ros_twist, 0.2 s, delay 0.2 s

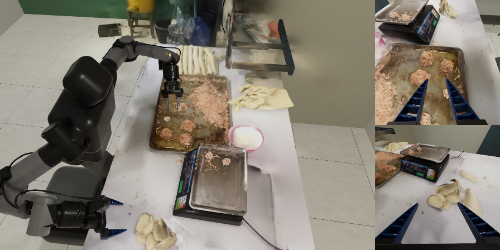R 243 -416 157, 75 30 -59, 38 -93 1, 101. L 351 219 121, 15 -73 -67, -98 -19 -2, 44. Camera 535 -795 1155, -7 66 -75, 99 10 0

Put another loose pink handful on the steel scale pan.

right_twist: {linear: {x: 0.000, y: 0.000, z: 0.000}, angular: {x: 0.00, y: 0.00, z: 0.00}}
right_gripper: {position: 0.101}
left_twist: {linear: {x: -0.067, y: 0.080, z: -0.129}, angular: {x: -0.06, y: 0.00, z: -0.13}}
left_gripper: {position: 0.045}
